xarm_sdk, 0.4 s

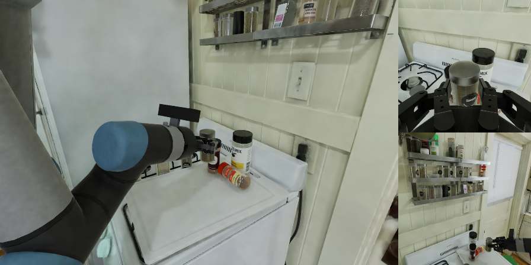R 501 -44 233, 91 23 -34, 25 -97 0, 41. Camera 144 -388 453, 65 67 -36, 72 -70 0
arm.set_servo_cartesian([500.8, -43.9, 232.7, 179.8, -70.2, 14.5])
arm.set_gripper_position(407)

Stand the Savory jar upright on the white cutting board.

arm.set_servo_cartesian([502.1, -46.0, 162.9, 179.8, -69.5, 26.0])
arm.set_gripper_position(5)
